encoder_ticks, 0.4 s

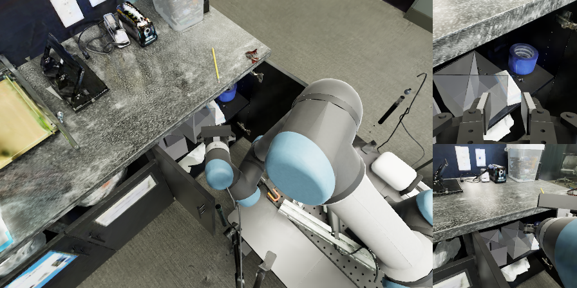R joints -161 -36 112 -205 -134 39, 607 173 359, 66 -51 -55, -60 -80 2, 29. Camera 225 490 1231, 34 -29 -89, -64 -77 0
221,1638,3320,-290,519,2489,29

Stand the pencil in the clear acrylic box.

232,1606,3355,-260,477,2521,29
